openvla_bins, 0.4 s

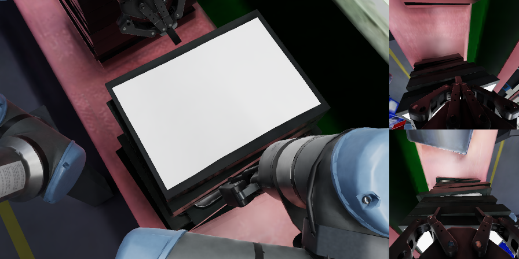R 97 61 549, -13 9 99, -87 47 -16, 87. L -35 -160 610, 42 46 78, 83 -54 -13, 0. Camera 831, 0 -32 -95

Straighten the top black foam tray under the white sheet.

125 122 128 128 128 128 255 133 135 125 128 128 128 0
